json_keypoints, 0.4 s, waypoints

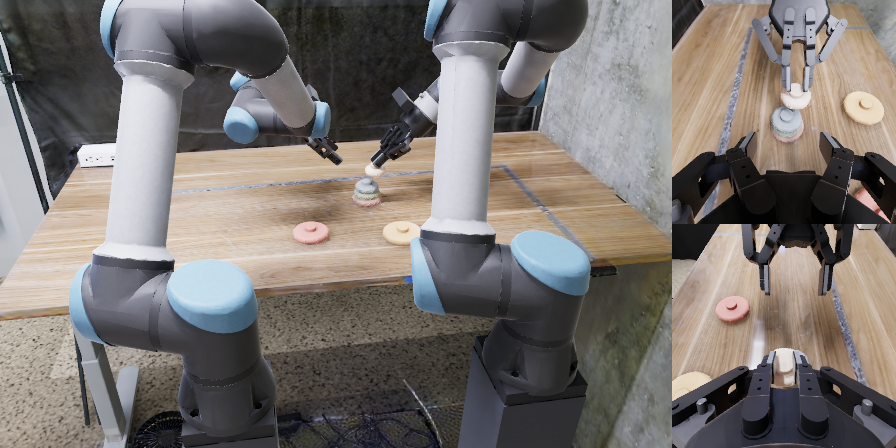R 618 -123 126, 1 70 -72, 100 -1 0, 19. L 634 -14 141, 0 -71 -71, -100 0 0, 69. Camera -651 167 713, 85 -12 -51, -15 -99 -1
{"right": {"points": [617.4, -206.7, 211.7, 598.6, -122.8, 125.8, 637.7, -123.0, 125.9]}, "left": {"points": [634.2, 71.0, 226.0, 589.1, -13.5, 141.0, 678.5, -13.8, 140.8]}}

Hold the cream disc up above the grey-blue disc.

{"right": {"points": [633.9, -172.2, 216.4, 623.7, -87.2, 131.8, 643.7, -87.2, 131.7]}, "left": {"points": [634.2, 71.0, 225.9, 589.1, -13.5, 140.9, 678.4, -13.8, 140.7]}}
